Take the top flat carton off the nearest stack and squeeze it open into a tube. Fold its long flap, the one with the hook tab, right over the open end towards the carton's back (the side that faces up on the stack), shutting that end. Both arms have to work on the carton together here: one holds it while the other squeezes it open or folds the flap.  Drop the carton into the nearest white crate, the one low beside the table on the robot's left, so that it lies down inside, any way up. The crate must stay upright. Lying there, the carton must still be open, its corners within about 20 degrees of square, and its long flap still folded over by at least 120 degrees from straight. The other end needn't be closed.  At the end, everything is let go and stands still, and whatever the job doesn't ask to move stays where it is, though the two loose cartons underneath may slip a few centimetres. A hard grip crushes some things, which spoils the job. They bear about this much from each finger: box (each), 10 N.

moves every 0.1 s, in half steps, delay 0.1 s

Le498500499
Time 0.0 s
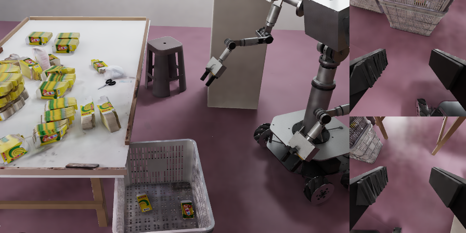C534 R552800789442579478464500593072e662739834 L646816598448583481466500594072e752738634 E500538

L499502502504494500500e494502498
R497500503 L495502507510490497500e486502497
L488502510512486496500e478504496
L482502515516482497500e472506496
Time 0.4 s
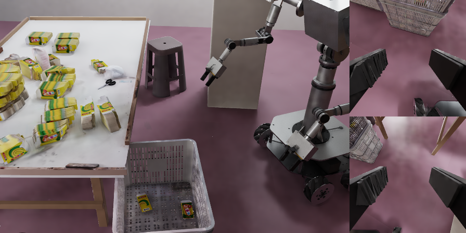C534 R553800789442579478464499593072e662739834 L645815599449584482461497592072e750738634 E500538

L477500521518480496500e467506496
L474498524521476495500e461506496
L471496527523474496500e455504496
L469492531525472495500e449504494
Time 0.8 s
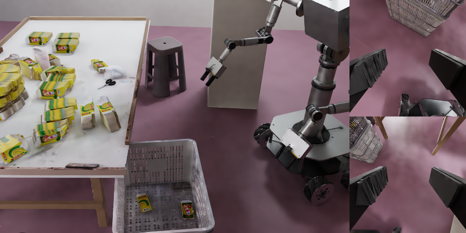C534 R553800789442579478464499593072e662739834 L640816604454588487447485583072e742739633 E500538

L468488535527468491500e443502494
L465484538526466488500e436500493
L464478540526464488500e434498493
L465472542526464488500e434494495
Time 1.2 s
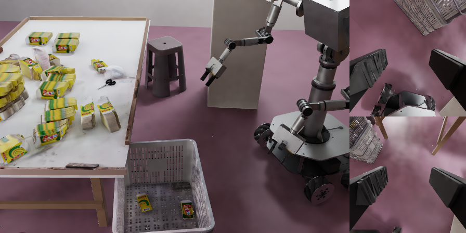C534 R553800789442579478464499593072e662739834 L634813612464593494427475563072e730739632 E500538

L468466541525462486500e429490495
L469458542523460483500e427488494
L469452542522460481500e426484494
L475448540520460480500e425480496
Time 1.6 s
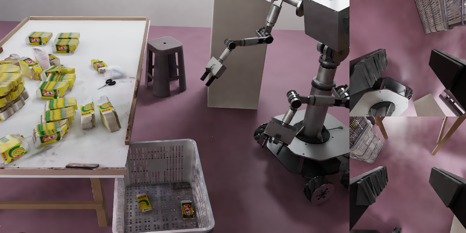C534 R553800789442579478464499593072e662739834 L628806621476597503409476534072e716737631 E500538

L478440537516460480500e429476497
L482434536515462478500e429472497
L486430533511462476500e429468497
L490426528508462478500e433466496
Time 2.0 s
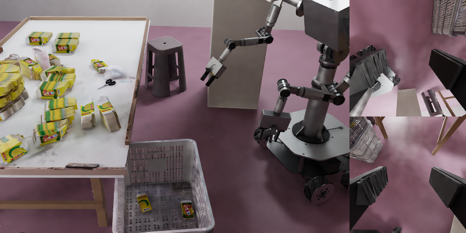C534 R553800789442579478464499593072e662739834 L624794629491599510400491503072e701732630 E500538

L493422525506462479500e437464498
L499420521502464477500e437460498
L500418517500466477500e439458499
L502418511498468478500e442456500
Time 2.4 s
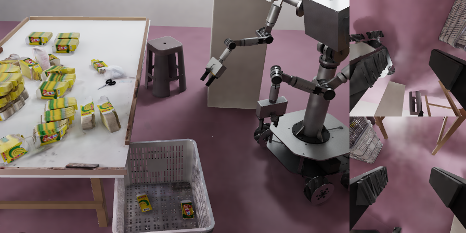C534 R553800789442579478464499593072e662739834 L625778634506599512404509474072e688724630 E500538

L505416508495468479500e449458500
L509418505494470481500e453458500
L510424502494474483500e460460500
L511428500491476484500e462460499
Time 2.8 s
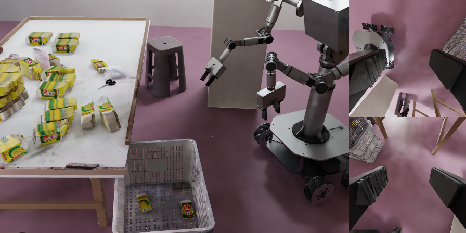C534 R553800789442579478464499593072e662739834 L627761636518598511415522452072e677716630 E500538

L511432498491478484500e467462498
L511438498492480486500e470466500
L510446497492482488500e477470500
L510454497493486491500e480476501
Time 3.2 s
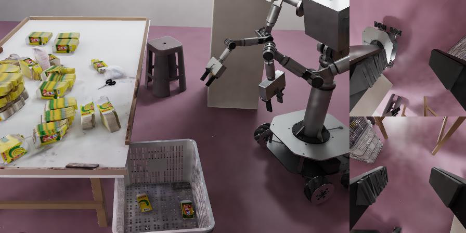C534 R553800789442579478464499593072e662739834 L629748635527596509426526438072e671709630 E500538

L508462496494490493500e487482501
L507474498495492496500e491486501
L504486500e496492499
L503496499e498496499
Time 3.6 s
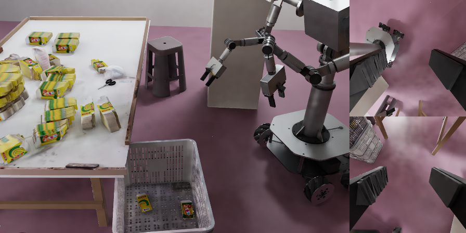C534 R553800789442579478464499593072e662739834 L631741634531595506433527431072e668705630 E500538

hold
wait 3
R502492477498494499500e497500497
R513470413491480501500e490500488
R532438339482462502500e479500477
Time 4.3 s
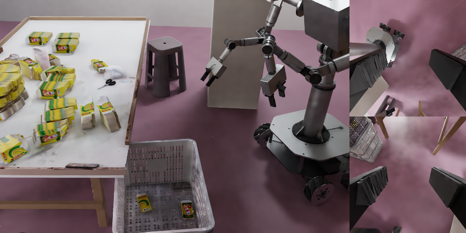C534 R553800789443579478463500593072e661739834 L631740634532595506433527431072e668704630 E500538

R560404279477444504500e470500465
R595374247474428507500e462498458
R635354243472418511500e457496454
R672342265473412516500e456494452
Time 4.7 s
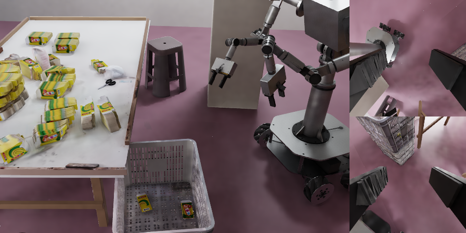C534 R570777739461570440424512564072e655739827 L631740635532595506433527431072e667704630 E500538

R695344306474410518500e455490454
R698362356478416520500e458490457
R683388403480428518500e464490463
R645418443486444514500e474490473
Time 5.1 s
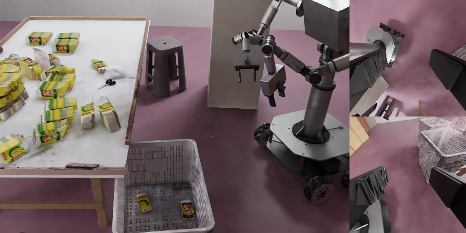C534 R610747701500554416400507504072e647737818 L631740635532595507433527431072e667704630 E500538

R589454473492466510500e483494483
R531482490496488505500e494498493
R505496498
hold
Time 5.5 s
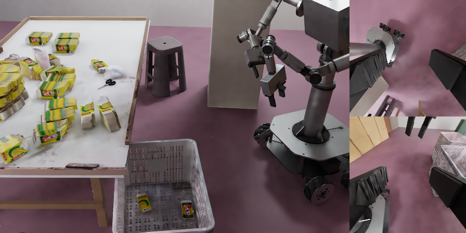C534 R627737695516549414402501482072e643736815 L631740634532595507433527431072e667704630 E500538

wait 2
B505499499
B509498498
B514496497
B517495497
B519495497
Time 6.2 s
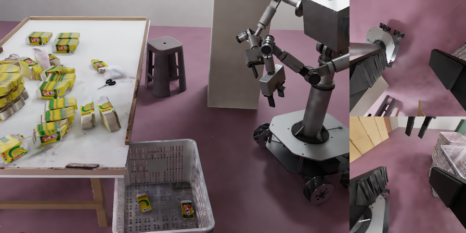C534 R625737695516549414402501482072e641736814 L629740634532595507433527431072e666704629 E500538

B519494497
B519495497
B519494497
B519494497
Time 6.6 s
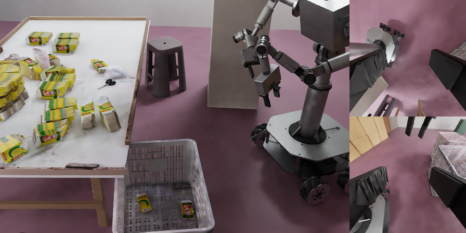C534 R620737695516549414402501482072e637736814 L625740634532595506433527431072e661704629 E500538

B519494497
B519495497
B519495497
B519495497
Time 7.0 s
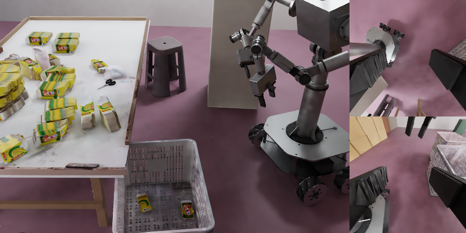C534 R614737695515549414401501483072e632736814 L618740634532595506433527431072e654704629 E500538

B519494497
B519494497
B519494497
B519495497
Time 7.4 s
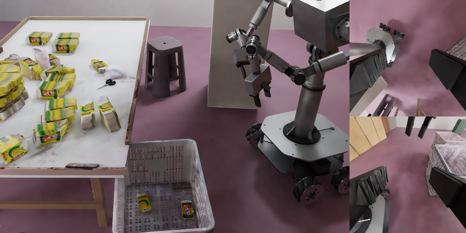C534 R610737695515549414401501484072e628736814 L613740634532595506432527432072e649704629 E500538

B519495497
B519495497
B519494497
B519494497
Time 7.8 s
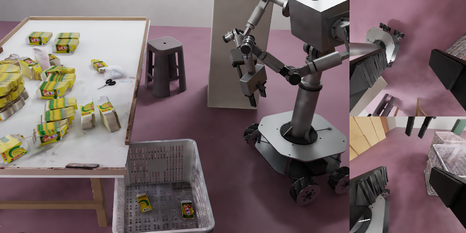C534 R604737696514549414401501484072e623736814 L607740634532595506432527432072e643704629 E500538

B519494497
B519495497
B518495497
B518495497
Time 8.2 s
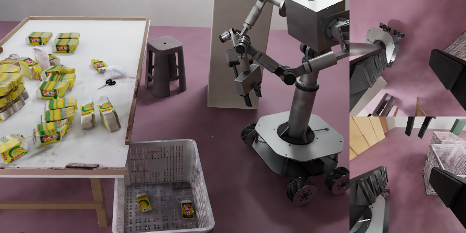C534 R598737696514549414401501485072e618736815 L601740635532595506431527432072e637704629 E500538

B518494497
B519494497
B519494497
B519494497
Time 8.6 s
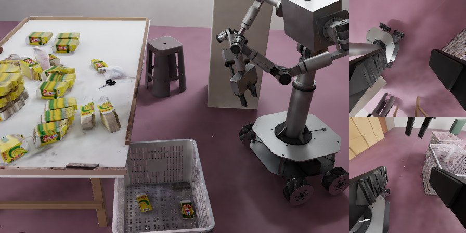C534 R593737696513549414401501485072e613736815 L595740635532595505431527433072e631704629 E500538

B519495497
B519495497
B519495497
B519495497
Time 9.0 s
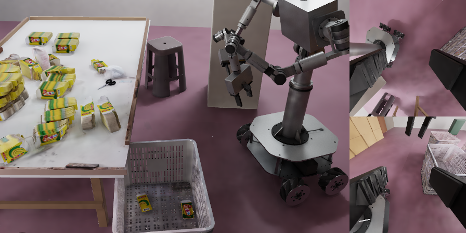C534 R587737697513549414401501486072e609736815 L589740635532595505431527433072e626704629 E500538

B519494497
B519494497
B519494497
B519494497
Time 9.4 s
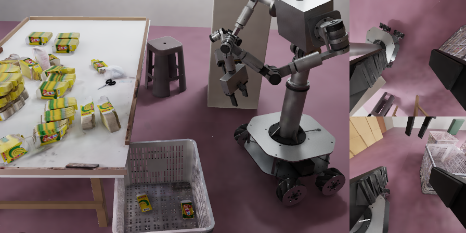C534 R582737697512549414401501487072e604736815 L584740636532595505430527434072e620704630 E500538

B519495497
B519495497
B519495497
B519495497
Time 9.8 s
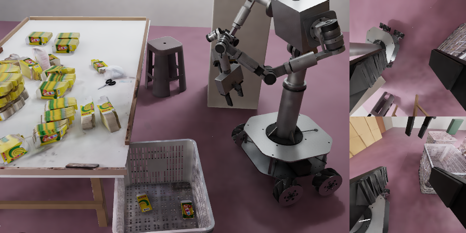C534 R577737697512549414401501487072e600736816 L579740636532595505430527434072e615704630 E500538

B519494497
B519494497
B519494497
B519494497
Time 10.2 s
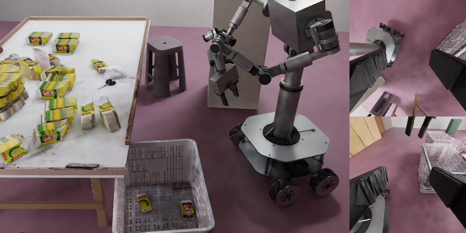C534 R571737698511549414401501488072e595736816 L572740637532595505430527435072e608704630 E500538

B519495497
B519495497
B519495497
B518495497
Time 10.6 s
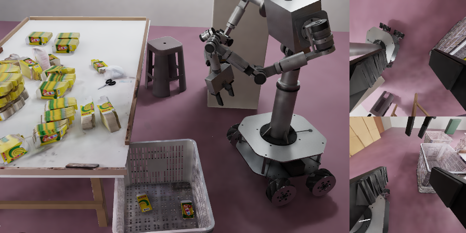C534 R566737698511549414401501488072e590736816 L566740637532595505429527435072e602704630 E500538

B518494496
B518494497
B519494497
B519495497
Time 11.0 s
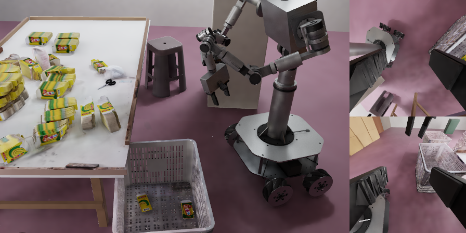C534 R561737699510549414401501489072e586736817 L561740638532595504429527435072e597704631 E500538

B519495497
B519495497
B519494497
B519494497
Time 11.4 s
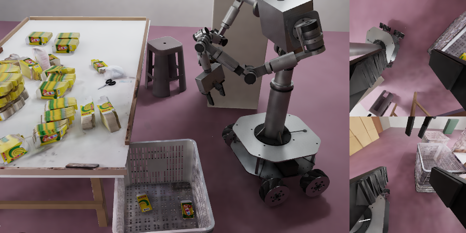C534 R555737699509549413401501490072e581736817 L555740638532595504428527436072e591704631 E500538

B519494497
B519495497
B519495497
B519495497
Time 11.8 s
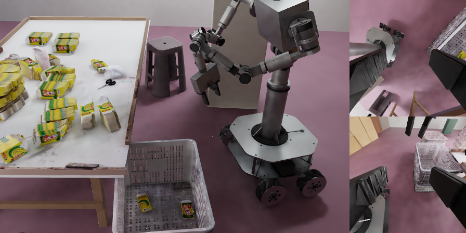C534 R550737700509549413400501490072e576736817 L549740639532595504428527436072e585704631 E500538

B519495497
B519494497
B519494497
B519494497
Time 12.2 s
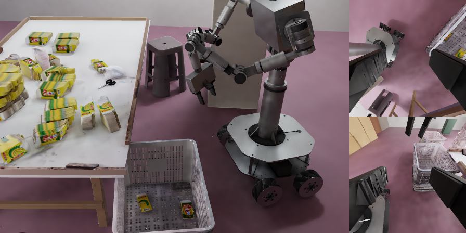C534 R545737701508549413400501491072e571736818 L544740639532595504428527437072e579704632 E500538

B519495497
B519495497
B519495497
B519495497
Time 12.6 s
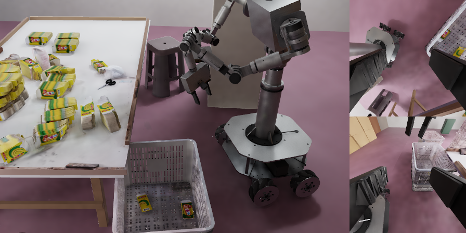C534 R539737701508549413400501491072e567736818 L538740640532595504427527437072e574704632 E500538

B519494497
B519494497
B519494497
B519495497
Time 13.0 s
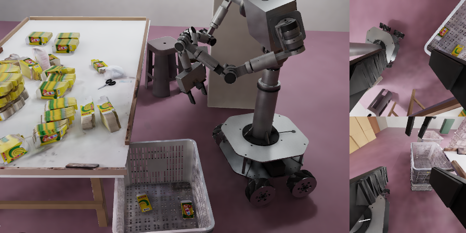C534 R534737702507549413400501492072e562736819 L532740641532595503427527438072e568704633 E500538

B519495497
B519495497
B519495496
B519494497
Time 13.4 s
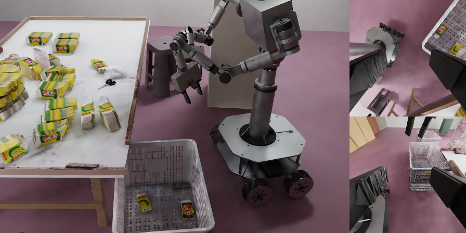C534 R528737702507549413400501493072e557736819 L526740641532595503426527438072e562704633 E500538

B519494497
B519494497
B519495497
B519495497
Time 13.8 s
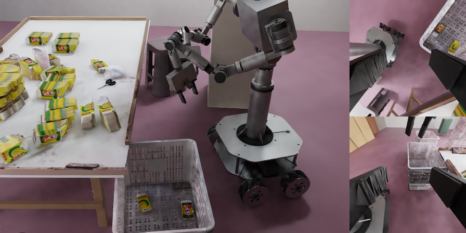C534 R523737703506549413400501493072e553736820 L521740642532595503426527438072e556704634 E500538

B518495497
B518495497
B518494497
B519494497
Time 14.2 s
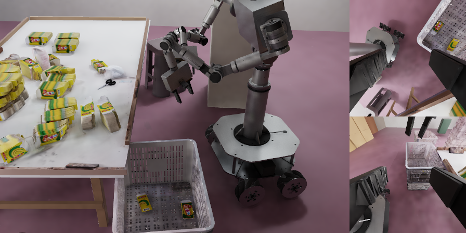C534 R518737704506549413400501494072e548736820 L515740643533595503426527439072e551704634 E500538

B519494497
B519495497
B519495497
B519495497
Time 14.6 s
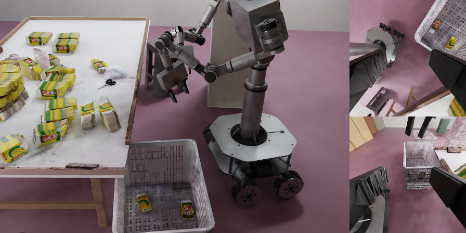C534 R513737705505549413400501494072e544736821 L509740644533595503425527439072e545704635 E500538

B519495497
B519494497
B519494497
B519494497
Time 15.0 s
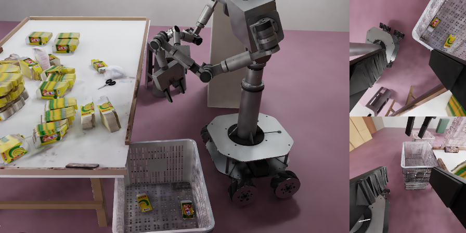C534 R508737706505549413400501495072e540736822 L504740644533595502425527440072e540704635 E500538

B519495497
B519495497
B519495497
B519495497
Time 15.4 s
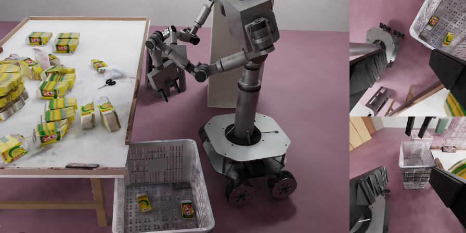C534 R502737707504549413400501496072e534736822 L498740646533595502425527440072e533704636 E500538

B519495497
B519495497
B519494497
B519494497
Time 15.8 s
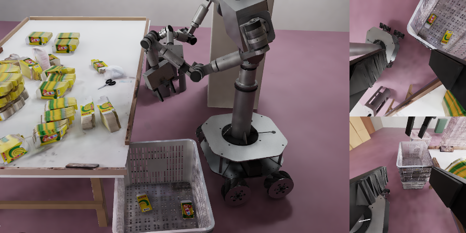C534 R497737707504549413400501496072e530736823 L492740646533595502424527441072e528704637 E500538

B519494497
B519495496
B519495496
B519495497
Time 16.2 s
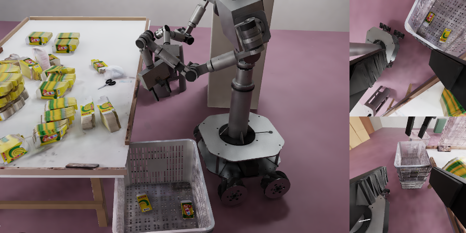C534 R491737708503549413400501497072e525736824 L487740647533595502424527441072e522704638 E500538

B519495497
B519494497
B519494497
B519494497
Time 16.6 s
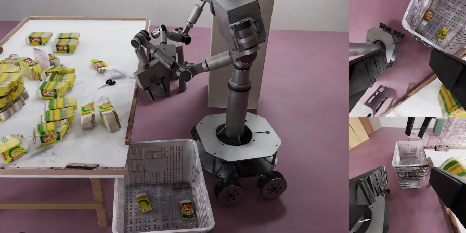C534 R487737709503549413400501497072e521736824 L482740648533595502424527442072e517704638 E500538

B519495497
B519495497
B519495497
B519495497
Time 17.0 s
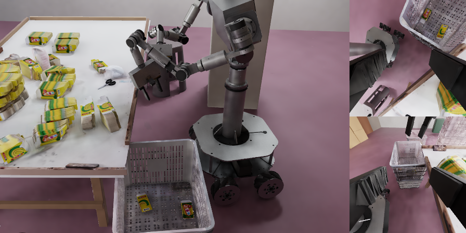C534 R481737710502549413400501498072e517736825 L476740649533595501423527442072e511704639 E500538

B519495497
B519495497
B519495497
B519494497
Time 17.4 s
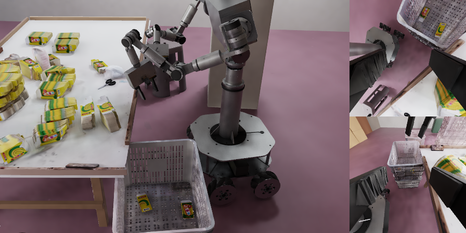C534 R475737711502549413400501499072e511736826 L470740650533595501423527443072e505704640 E500538

B519494497
B519494497
B519495497
B519495497
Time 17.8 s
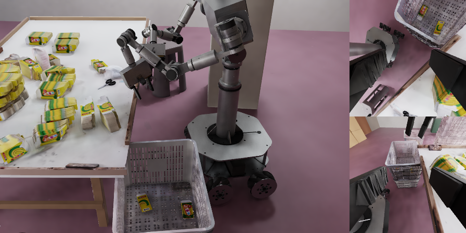C534 R471737712501549413400501499072e507736827 L465740651533595501423527443072e500704641 E500538

B519495497
B519495497
B519495497
B519495497
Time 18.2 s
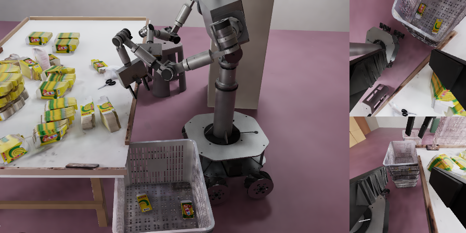C534 R465737713501549413400501500072e502736828 L458740653533595501422527444072e493704642 E500538

B519495497
B519494497
B519494497
B519494497
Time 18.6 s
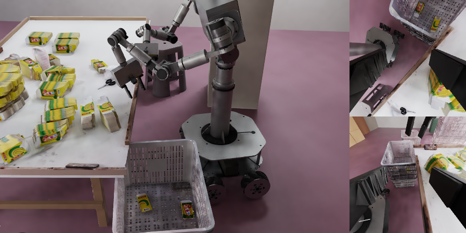C534 R460737715500549413400501500072e498736829 L453740654533595501422527444072e488704643 E500538

B519495497
B519495497
B519495497
B519495497
